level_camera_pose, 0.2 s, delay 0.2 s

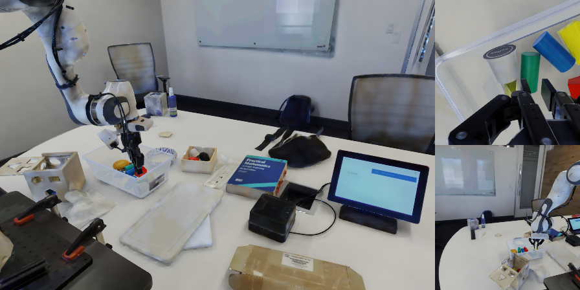R -324 556 896, 5 100 -5, -58 7 81, 21. Camera 642, -1 45 89, 100 3 0
R419639474505600495442507581021

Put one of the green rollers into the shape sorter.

R420648475505600492443510582021
